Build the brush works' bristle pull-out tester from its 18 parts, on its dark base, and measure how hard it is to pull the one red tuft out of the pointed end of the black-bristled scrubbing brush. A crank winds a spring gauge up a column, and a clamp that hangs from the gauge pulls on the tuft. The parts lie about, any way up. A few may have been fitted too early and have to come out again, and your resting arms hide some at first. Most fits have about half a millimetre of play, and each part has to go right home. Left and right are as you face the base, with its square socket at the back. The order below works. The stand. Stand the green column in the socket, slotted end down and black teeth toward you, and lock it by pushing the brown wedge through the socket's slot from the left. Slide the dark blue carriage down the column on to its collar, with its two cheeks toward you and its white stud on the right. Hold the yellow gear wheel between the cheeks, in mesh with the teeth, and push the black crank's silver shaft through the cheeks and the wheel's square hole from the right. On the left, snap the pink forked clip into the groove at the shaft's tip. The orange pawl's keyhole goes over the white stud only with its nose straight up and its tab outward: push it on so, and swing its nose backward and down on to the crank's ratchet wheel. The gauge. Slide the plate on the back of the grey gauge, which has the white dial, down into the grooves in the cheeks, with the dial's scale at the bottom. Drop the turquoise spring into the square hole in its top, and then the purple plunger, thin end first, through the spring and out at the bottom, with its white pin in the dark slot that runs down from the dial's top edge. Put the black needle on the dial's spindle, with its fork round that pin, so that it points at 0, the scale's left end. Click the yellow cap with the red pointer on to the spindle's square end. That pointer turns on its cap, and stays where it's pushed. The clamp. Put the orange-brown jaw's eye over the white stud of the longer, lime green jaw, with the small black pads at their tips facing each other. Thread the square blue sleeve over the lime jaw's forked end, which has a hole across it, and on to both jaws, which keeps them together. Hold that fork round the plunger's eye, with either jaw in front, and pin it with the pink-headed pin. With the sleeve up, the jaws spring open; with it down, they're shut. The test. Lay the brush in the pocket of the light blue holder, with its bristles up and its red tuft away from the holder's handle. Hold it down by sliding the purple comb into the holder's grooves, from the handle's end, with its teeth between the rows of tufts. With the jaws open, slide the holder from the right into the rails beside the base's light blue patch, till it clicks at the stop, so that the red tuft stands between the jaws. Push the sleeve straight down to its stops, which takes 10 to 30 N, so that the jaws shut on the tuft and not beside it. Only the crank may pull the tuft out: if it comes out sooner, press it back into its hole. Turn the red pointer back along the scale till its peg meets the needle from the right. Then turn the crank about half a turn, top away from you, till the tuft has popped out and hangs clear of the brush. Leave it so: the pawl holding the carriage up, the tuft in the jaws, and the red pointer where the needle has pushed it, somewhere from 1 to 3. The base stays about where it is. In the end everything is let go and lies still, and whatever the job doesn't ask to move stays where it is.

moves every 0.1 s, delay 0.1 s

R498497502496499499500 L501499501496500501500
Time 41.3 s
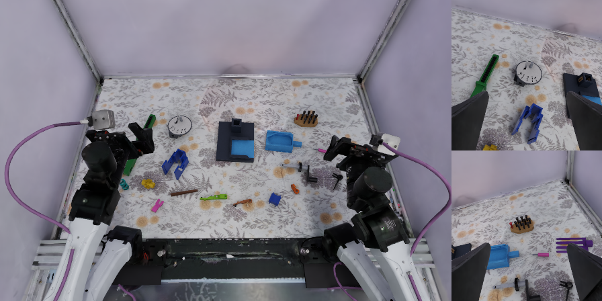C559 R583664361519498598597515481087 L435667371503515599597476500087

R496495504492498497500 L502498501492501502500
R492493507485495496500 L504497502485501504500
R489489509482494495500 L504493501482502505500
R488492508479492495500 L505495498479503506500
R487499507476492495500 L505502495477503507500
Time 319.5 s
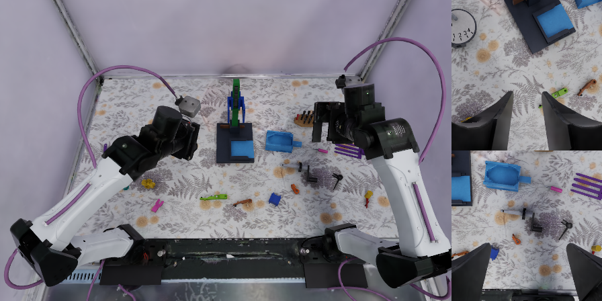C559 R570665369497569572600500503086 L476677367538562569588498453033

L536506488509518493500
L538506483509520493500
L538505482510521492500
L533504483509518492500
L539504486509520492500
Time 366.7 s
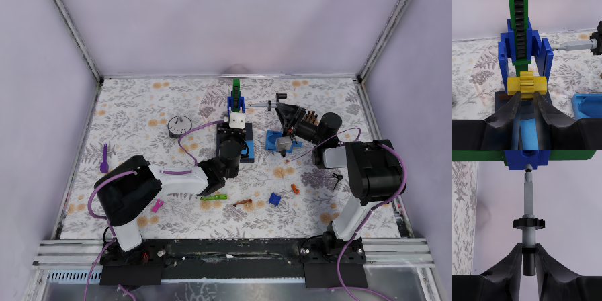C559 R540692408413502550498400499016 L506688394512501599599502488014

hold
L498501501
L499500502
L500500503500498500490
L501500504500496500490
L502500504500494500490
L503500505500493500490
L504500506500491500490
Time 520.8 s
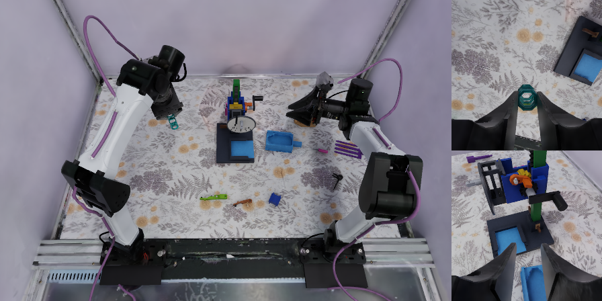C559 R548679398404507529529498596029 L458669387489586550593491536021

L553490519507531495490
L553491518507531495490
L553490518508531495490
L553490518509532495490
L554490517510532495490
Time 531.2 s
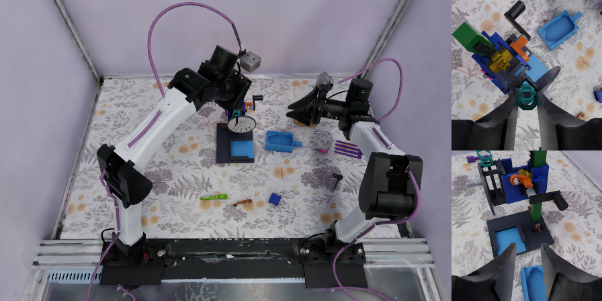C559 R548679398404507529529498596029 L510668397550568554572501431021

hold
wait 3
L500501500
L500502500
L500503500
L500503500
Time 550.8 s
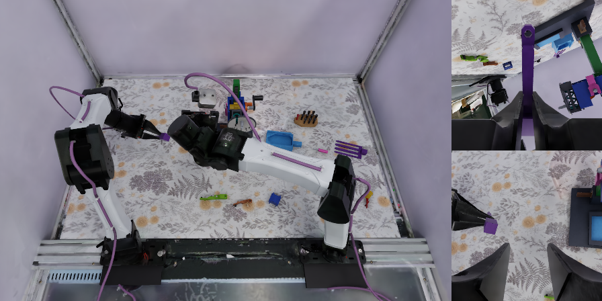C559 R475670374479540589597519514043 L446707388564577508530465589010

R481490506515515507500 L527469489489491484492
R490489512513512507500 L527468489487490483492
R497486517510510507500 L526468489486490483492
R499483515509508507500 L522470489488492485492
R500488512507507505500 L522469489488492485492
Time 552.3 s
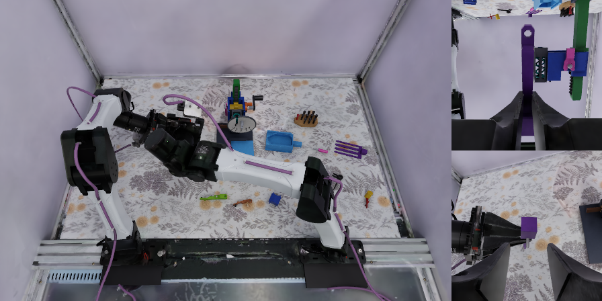C559 R467669377491523597597525503043 L462694385583556501501497600010

L508480491497498492492
L507482491498499493492
L506483491499499494492
L506484491500499494492
L506484491500500494492
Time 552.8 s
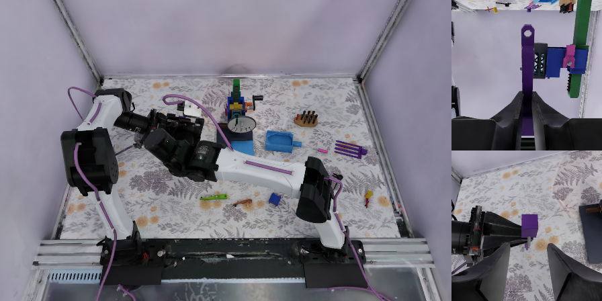C559 R467669377491523597597525503043 L463693385584554501499500600010

L505485492500500495492
L503489496500500497492
L501495498
hold
hold
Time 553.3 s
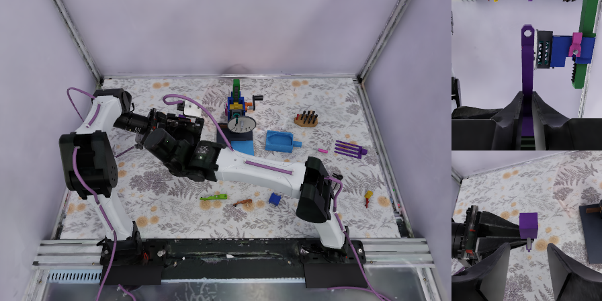C559 R467669377491523597597525503043 L465688383587550501499500600010

hold
hold
L500502500
hold
L500502500
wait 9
R501500507499500500500
R502501513
R502501515498500500500
R500505515
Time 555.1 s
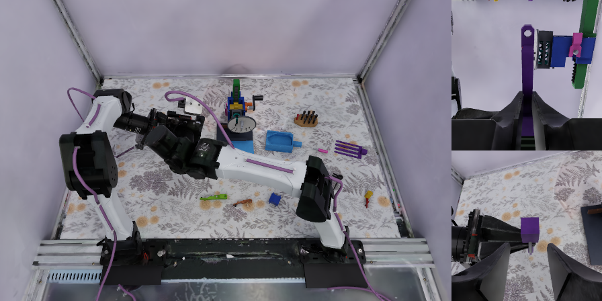C559 R467668379491524597597526503043 L465688383587550501499501600010

R497507511
R495512508499498497500
R494515507499498497500
R494515508499499497500
R494516509
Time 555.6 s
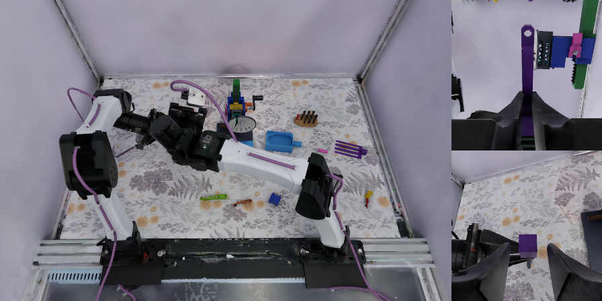C559 R468667383490524597596527503043 L465689383586550501499500600010

R495515508
R495512507
R495508504
R495507503
R494507502
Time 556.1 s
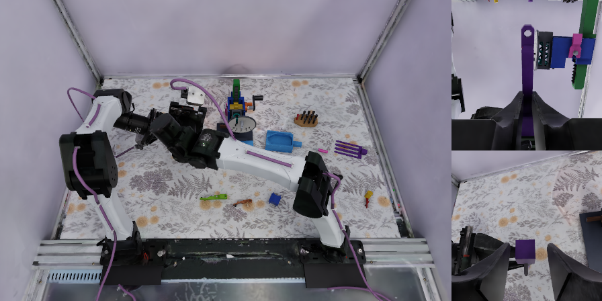C559 R468669385491525596597525502043 L465689383586550501499500600010

R495507502
R495508502
R495508502
R496508501
R497506501
R499502500
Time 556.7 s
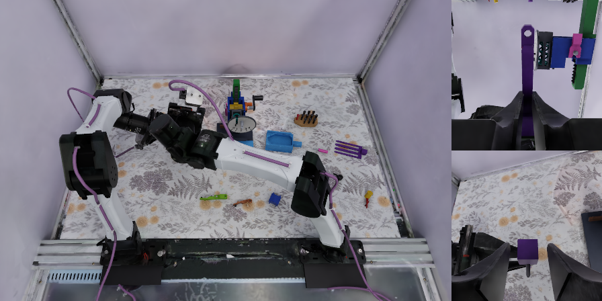C559 R467671386491525596597525503043 L465689383586550501499500600010

hold
hold
hold
hold
R501500500500500500468
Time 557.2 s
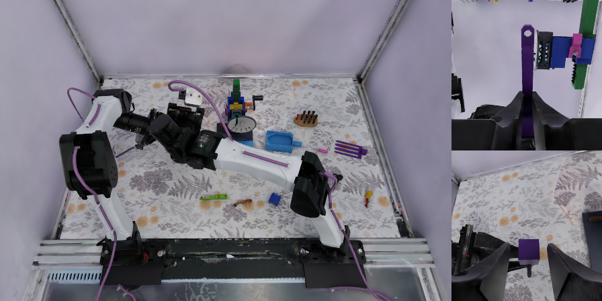C559 R466671386491525596597525503043 L465689383586550501499500600010

R501500500500500500468
R501500500500500500477
R500500499500500500491
R500500499500500500491
R500500499500500500491
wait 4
R501500500 L500500500500500499514
R501499500 L500499500499500499508
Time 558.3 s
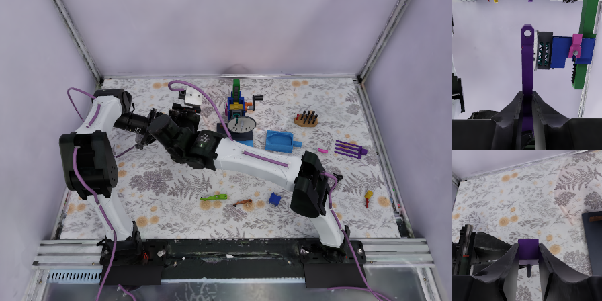C559 R467671386491525596597525503022 L465689383586550501499500600010

L500499500499500499507
hold
L496497501
L491494501
L482489501
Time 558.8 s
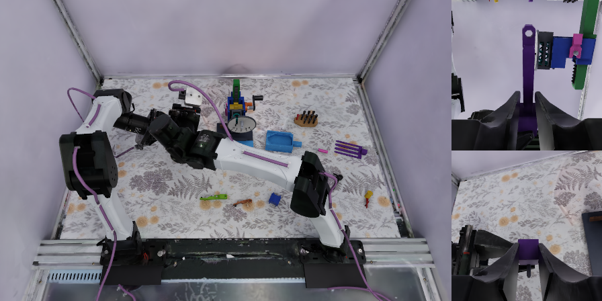C559 R467671386491525596597525503022 L465689382586550500499501600018

L474484503
R511488500500500498490 L474488502505501501513
R521478499500500496490 L479494500509504503513
R521479499500500496490 L489500498508504503510
R529469503500500495490 L492501497511506505500
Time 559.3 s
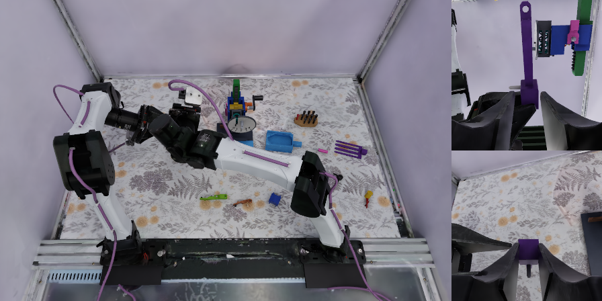C559 R468670386491525596597524503022 L458684382586551502500495600030

R534464506500500494490 L491501496513506507500
R535467507500500493490 L490500495515506507500
R538465508500500493490 L490499494517507508500
R538461507501499493490 L490498493519507509500
R535462506501499494490 L490500494518507509500
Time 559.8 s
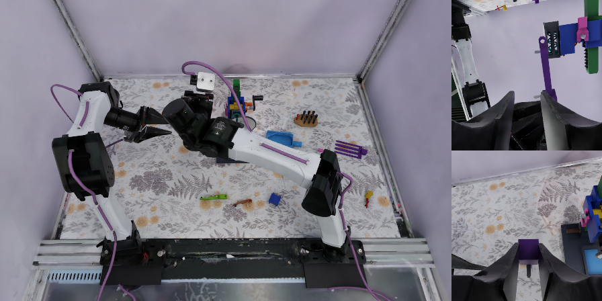C559 R478661389494525597598517502022 L457684380584555502509482598030

R538461506501499494490 L490502494519508509500
R539461506501499493490 L490504493519508510500
R537464505501498493490 L490506494517508509500
R539462504502498494490 L490506494518508510500
R541462503502498494490 L490506494519509510500
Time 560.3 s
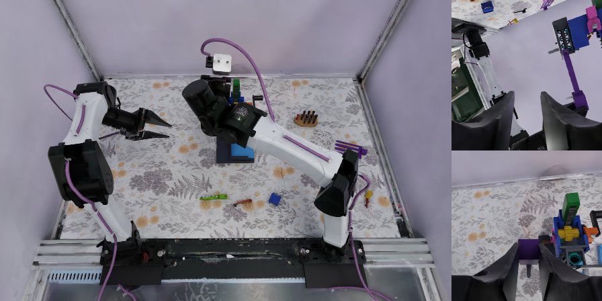C559 R491651394496525597600509502022 L456683376579561506520465592030

R538466501502498494490 L490507495518508510500
R537476501502498493490 L490506494520509511500
R535485500501498492490 L489507494522511512500
R524499500500498493490 L488508494523512514500
R512505500500498496490 L488508494524513515500
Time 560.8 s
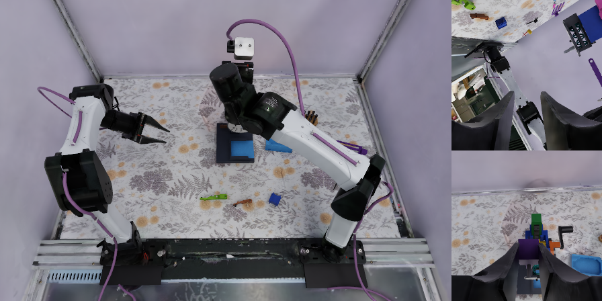C559 R505642395498523597600502502022 L454683372574567510533451581030

R502508500 L487509494525514515500
R497508500 L487509495525514515500
R498501500502499502490 L486509496525514516500
R499493500503499503490 L486509498525514517500
R500489499503499504490 L485509499524514517500
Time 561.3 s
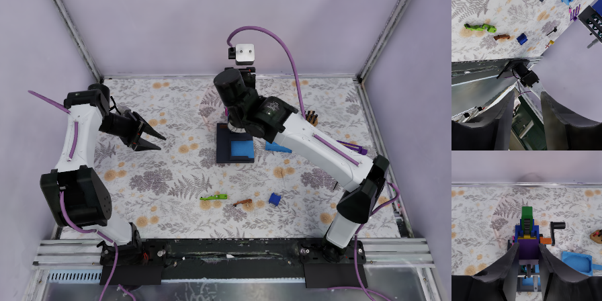C559 R507648396498526597600497503022 L451683368565574518552439560030

R501488499503499504490 L485509500524515518500
R501489498502499503490 L484509501524515518500
R501491499502499503490 L484509502524515518500
R501493499 L483508504524515519500
R500495500 L483507505524515519500
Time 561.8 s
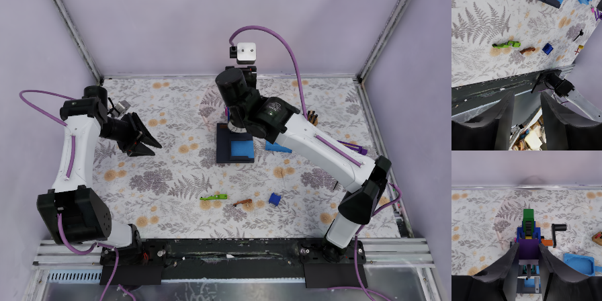C559 R507646395497524597600499504022 L448684365556578527570438535030

L482507506524515520500
L481506507523514520500
R500502501 L480505508523514521500
R500502501 L480503510523514521500
R500502501 L479503511523513521500
